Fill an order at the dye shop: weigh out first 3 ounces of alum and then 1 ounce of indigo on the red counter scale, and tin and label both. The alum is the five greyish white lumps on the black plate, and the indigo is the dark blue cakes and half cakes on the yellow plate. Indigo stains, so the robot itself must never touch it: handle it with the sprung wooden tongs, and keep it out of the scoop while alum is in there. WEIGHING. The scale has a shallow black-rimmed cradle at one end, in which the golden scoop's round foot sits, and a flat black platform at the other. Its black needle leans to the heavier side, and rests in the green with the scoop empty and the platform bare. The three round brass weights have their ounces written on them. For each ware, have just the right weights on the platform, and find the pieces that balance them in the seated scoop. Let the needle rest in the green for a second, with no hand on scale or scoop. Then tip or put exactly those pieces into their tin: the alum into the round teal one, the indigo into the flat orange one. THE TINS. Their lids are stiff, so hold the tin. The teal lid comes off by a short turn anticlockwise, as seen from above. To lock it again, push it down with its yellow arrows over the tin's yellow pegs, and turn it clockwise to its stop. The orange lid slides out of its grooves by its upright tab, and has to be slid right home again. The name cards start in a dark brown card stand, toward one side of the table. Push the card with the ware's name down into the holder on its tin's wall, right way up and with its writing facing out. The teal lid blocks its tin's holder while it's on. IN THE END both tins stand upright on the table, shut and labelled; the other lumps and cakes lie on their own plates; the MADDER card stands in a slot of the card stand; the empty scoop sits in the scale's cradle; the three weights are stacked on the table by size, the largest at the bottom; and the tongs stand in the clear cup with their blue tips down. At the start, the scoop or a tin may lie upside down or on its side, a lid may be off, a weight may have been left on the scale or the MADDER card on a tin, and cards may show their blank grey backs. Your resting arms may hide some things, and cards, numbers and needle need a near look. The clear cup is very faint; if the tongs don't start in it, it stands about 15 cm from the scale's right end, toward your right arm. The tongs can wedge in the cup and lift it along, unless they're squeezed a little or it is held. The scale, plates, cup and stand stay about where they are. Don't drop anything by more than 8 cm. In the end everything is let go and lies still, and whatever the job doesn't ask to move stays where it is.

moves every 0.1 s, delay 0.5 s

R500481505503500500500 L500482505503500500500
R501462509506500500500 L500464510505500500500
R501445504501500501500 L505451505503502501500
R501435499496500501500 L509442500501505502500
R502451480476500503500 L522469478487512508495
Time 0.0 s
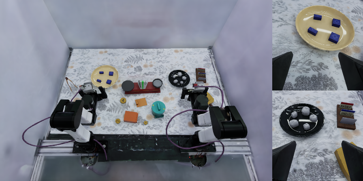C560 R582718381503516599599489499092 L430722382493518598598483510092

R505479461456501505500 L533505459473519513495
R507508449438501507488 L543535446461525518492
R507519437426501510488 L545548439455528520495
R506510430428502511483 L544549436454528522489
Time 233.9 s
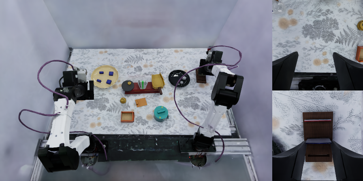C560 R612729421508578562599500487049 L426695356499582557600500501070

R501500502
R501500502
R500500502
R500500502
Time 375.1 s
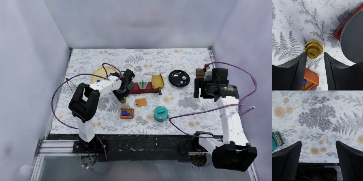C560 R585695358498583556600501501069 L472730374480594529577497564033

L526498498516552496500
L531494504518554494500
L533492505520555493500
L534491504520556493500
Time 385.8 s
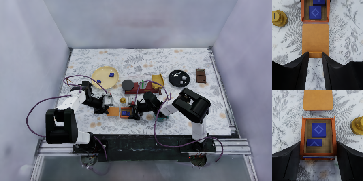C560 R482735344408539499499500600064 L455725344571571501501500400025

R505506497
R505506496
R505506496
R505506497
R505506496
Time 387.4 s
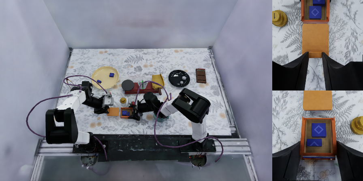C560 R482735344408538500500499600064 L455725344571571501501500400026

R502505496498499498490
R502505496498499498490
R503505497
R503505497
R502505497
R502504497
R502504497
R502503498
R501503498
R502503498 L502499500
R502503498 L504499500
R502503498 L506499501
R502503498 L508499502
R502503498 L507500503
R502503499 L507501504
R502503498 L504500506
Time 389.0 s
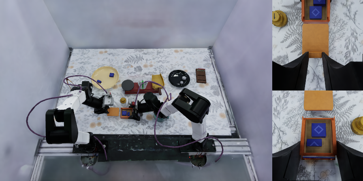C560 R482735344408538499499499600064 L455725344571571500500500400026

R502503499 L502498507
R501503498 L500497507503498499490
R502503499 L500497507503498499490
R501503498 L500497507503499499490
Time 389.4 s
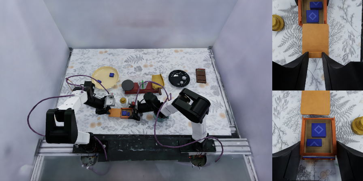C560 R482735344408538499499499600064 L457725343571571498498498400026

R502503499 L500497506
R501503498 L500498506
R502503499 L500498505
R502503499 L499498504
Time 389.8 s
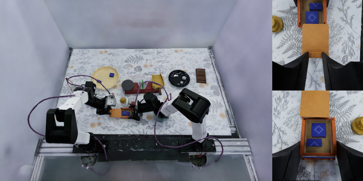C560 R482735344408538499499500600064 L458726343571570498499498400026

R502503499 L499498503
R501503498 L499499501
R501503498 L499499501
R502503499
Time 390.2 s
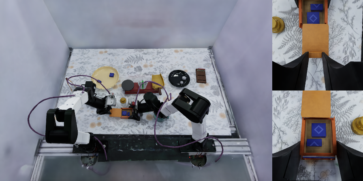C560 R482735344408538499499500600064 L458725344571570499499499400026

R502503499
R502503499
R501503498 L499499502
R501503499 L499499503
R502503499 L499499503
R502503499 L499499502
R502503499 L500499502
R501503498 L500499502
R501503498
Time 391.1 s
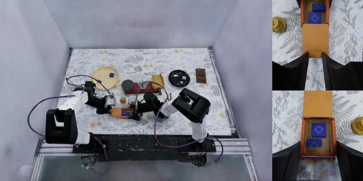C560 R482735344408538499499500600064 L458725344571570500500500400026

R501503498
R502503499
R502503499
R502503499 L500502499
R502503499 L500502498
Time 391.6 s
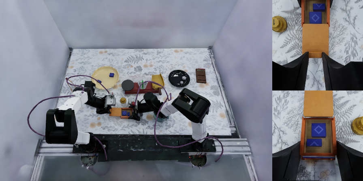C560 R482735344408538499499500600064 L458725345571570500500500400026

R502503499 L500502498
R502503499
R501503498
R501503498
R501503499
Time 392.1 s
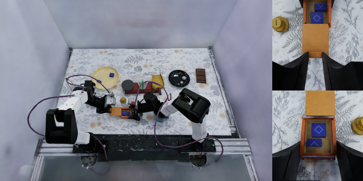C560 R482735344408538499499500600064 L458725345571570500500500400026

R502503499 L500500498
R502503499 L500500498
R502503499 L500500498
R502503499
R502503499
R501503499
R501503499
R502503499
R502503499
R501503499
R501503498
R501503498 L500502499
R502503499 L500503499
R502503499 L500505499
R502503500 L500507499
R501503499 L500508500
R502503499 L500509502
R501503499 L500508503
R501503499 L500508504
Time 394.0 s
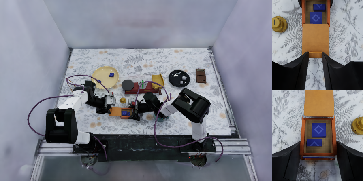C560 R482735344408538499499500600064 L458725344571570499500500400026

R501503499 L500508503
R501503499 L500507503
R502503499 L499507503
R502503499 L499507503
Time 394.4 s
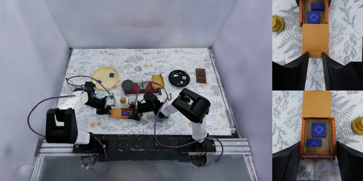C560 R482735344408538499499500600064 L458726344571570499500499400026

R501503499 L499507503
R501503498 L499507502
R501503498 L498506501
R502503499 L498503500
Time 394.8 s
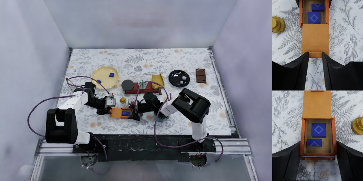C560 R482735344408538499499500600064 L458726344572569499500500400026

R502503500 L498501501
R502503499
R501503499
R501503499
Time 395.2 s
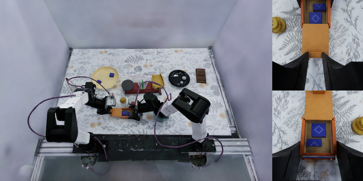C560 R482735344408538499499500600064 L459728344573569500500500400026

R501503499 L500500500
R502503499 L501500500
R502503499 L504500500
R502503499 L506500500
R501503499 L506500500
R501503499 L505500500
R501503499 L503500500
R501503499
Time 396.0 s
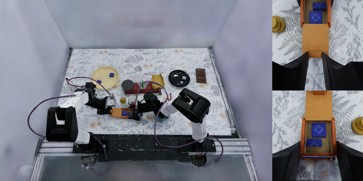C560 R482735344408538499499500600064 L459728344572569500499500400026

R502503499
R502503499
R502503499
R501503499
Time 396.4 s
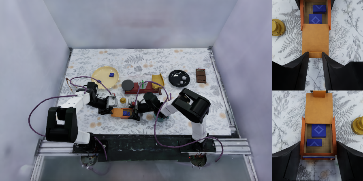C560 R482735344408538499499500600064 L460728344572570499499500400026

R501503499
R502503499
R502503499
R502503499
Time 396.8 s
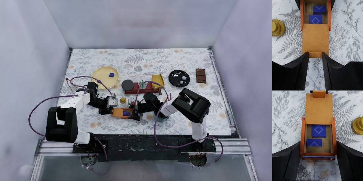C560 R482735344408538499499500600064 L461728344572570499499500400026

R501503499 L503500500
R501503499 L505500500500500498490
R502503499 L510500500501500497490
R502503500 L514500500501500495490
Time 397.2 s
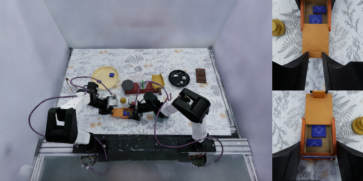C560 R482735344408538499499500600064 L461728344572570500500500400026

R502503499 L519500501501500494490
R501503499 L522500501500500494490
R501503499 L524499501500500494490
R501503499 L525497501500500495490
R502503499 L526496502500500495490
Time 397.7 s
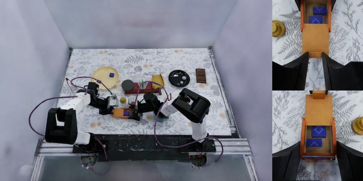C560 R482735344408538499499500600064 L462728344572570501500501400026

R502503499 L526496502500499496490
R502503500 L523497501499499497490
R502503500 L523498501500500496490
R501503500 L517498502500501496490
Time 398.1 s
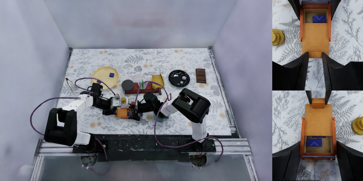C560 R482735344408538499498500600064 L468729344574568500500501400026

R501503500 L512498502500501496490
R501503501 L508498502500501496490
R502503502 L507498502500501496490
R502503502 L507498502500501496490
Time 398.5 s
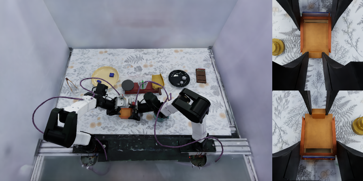C560 R482735344408538498498500600064 L473729344573568501501500400026

R502503501 L508498502500501496490
R501503500 L507498502500501496490
R501503501 L507498502500501496490
R501502502 L504499501500500498490
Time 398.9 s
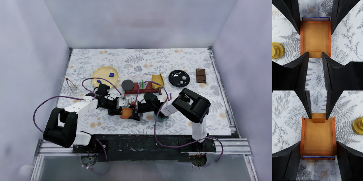C560 R482735344408538498498500600064 L475729344573568501501500400026

R501500504500501500490 L500500501500500500490
R501500503
R501500503
R500500501500500500528 L500500501500500500519
R500500501500500500528 L500500501500500500519
R500500501500500500527 L500500501500500500518
R496493507503502503500
R496494509503503502500 L502498500
R496494509503503502500 L502498499
R496494509503503502500 L502498499
R496494508503503502500 L502498500
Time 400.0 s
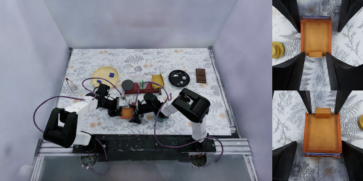C560 R483737342409540495496503600090 L474730344572569502502501400043

R496494508503503502500 L502498500
R496494507503502502500 L502499500
R496494507503502502500 L502498500
R496494506502501502500 L502498500
R497494505502501502500 L502499500
R497494503 L502499500
R496494503 L502499500
R496494502 L502498500
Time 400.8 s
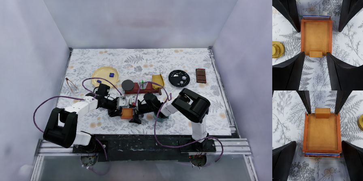C560 R483737342409540496497503600091 L474730344572569502502501400043

R497494501 L501498500
R497494501 L501498501
R497494501
R497494501
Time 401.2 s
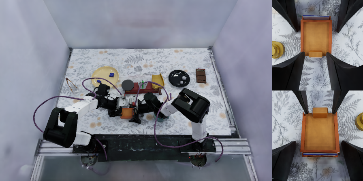C560 R483737343409541498498502600091 L474730344573569501502500400043

R497495501
R497495500
R498496500
R498496500
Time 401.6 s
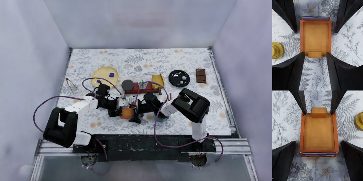C560 R483737343409541498499502600091 L474730344573568501502500400043

R499497499
R499497499
R499498499
R500498499
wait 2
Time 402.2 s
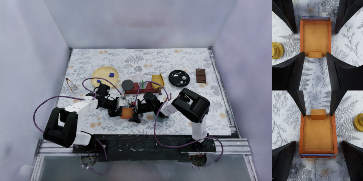C560 R483736344408540499499501600091 L475730344573568501502500400043

hold
hold
R505493500 L502486505503500499500
R510487501501500501500 L504472511505500498500
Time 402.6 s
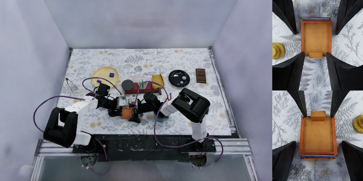C560 R482736344408539498498501600091 L475729344573568501502500400043

R517482501 L500462510505497498500
R523481499 L496458506503495499500
R531485494499500498500 L478462501498481501500
R536491491498501496500 L461466502493467503500
R549492493494509493500 L446470506491454505500
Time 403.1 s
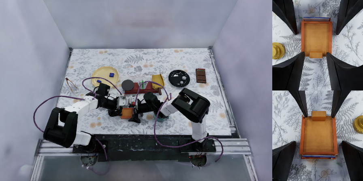C560 R482735344408539498498501600091 L475727346573568502502501400043

R560490496491518490500 L440472509490448506500
R571489499488526488500 L439474510489446506508
R575490502486532486500 L438476511488444506508
R576490507484535485500 L437477511488443506512
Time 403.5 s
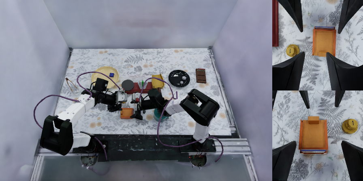C560 R488725346406534501500499600091 L473713348575565513512506401043

R577492509481537485500 L436476511488442506507
R580498506479538484496 L434477511489442506511
R581499504478539484500 L433478511489441506507
R581498502478538484494 L438484509490446506510
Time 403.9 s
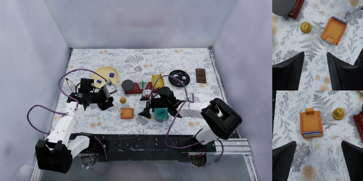C560 R504713348408535517518500598091 L458702352560568542556501417050

R582499500477538484500 L443489507490450506506
R583500499477538485494 L455506501490462505505
R582500496477538485495 L465518497491471505500
R581500494477537486493 L475519496494481505500
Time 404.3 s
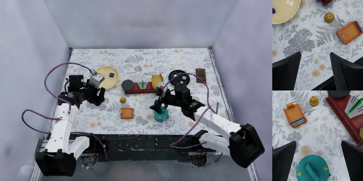C560 R524704353421544543551506586088 L442692355533574559589497455063

R579498494478537486495 L482516497496488505500
R577496494479536487493 L485513498497491505500
R575495494480535488495 L486510499498493504500
R567500493481531489494 L487509499498494504500
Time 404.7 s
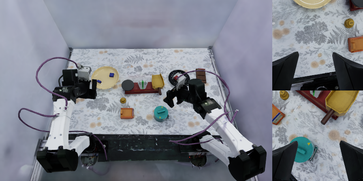C560 R547697358446558562579510560082 L431690357509579560599496490069

R559503491482528491500 L488509499498495504500
R540516486484519493500 L489508500498495504500
R527526483485513495500 L492505501499497503500
R515524484488508496500 L495502503
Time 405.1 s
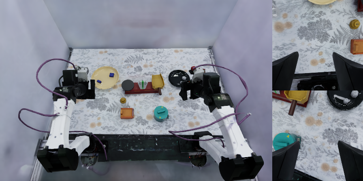C560 R569689361475569568596507528074 L429692356505581559600496496069

R509522487490505497500 L497500503
R507520488491504498500 L499499503
R505519489491503498500 L501499502
R505518489491503498500 L501499501
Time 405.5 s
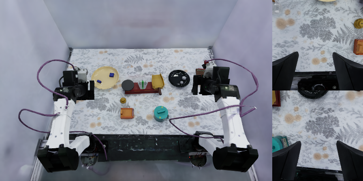C560 R583690362494577563600503506071 L427694355501582557600499500069

R505518489491503498500
R504516490492503499500
R503511492495502499500
R501504496
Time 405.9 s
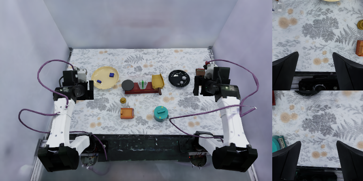C560 R584691361496578562600503504071 L426694356499582557600500501069

hold
hold
R499498501
R499498501
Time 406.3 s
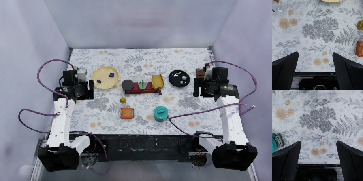C560 R585695359498583556600501501071 L426694356499582557600500501069

R499498501
R499498501
R499498501
hold
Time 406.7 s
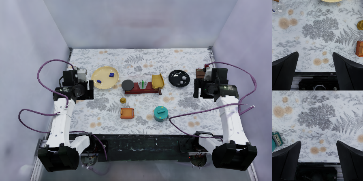C560 R585696358499583555600501500071 L426694356499582557600500501069

hold
hold
hold
hold
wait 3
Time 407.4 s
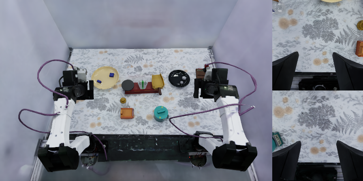C560 R585695358499583556600501500071 L426694356500582557600500501069

hold
hold
hold
hold
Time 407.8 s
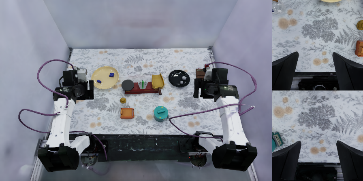C560 R585695358499583556600501500071 L426694356500582557600500501069

hold
hold
hold
hold
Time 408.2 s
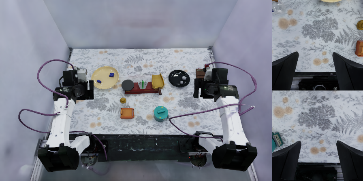C560 R585695358499583556600501500071 L426694356500582557600500500069

done
